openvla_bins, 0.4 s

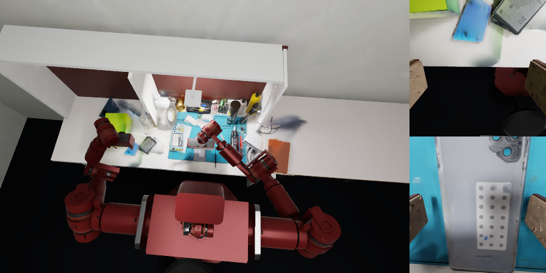R -29 63 1284, -7 21 98, 99 9 5, 74. L -414 52 1134, -4 36 93, 100 8 1, 74. Camera 1263, 1 -33 -94

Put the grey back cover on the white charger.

131 128 128 131 136 127 255 128 128 128 128 128 128 255
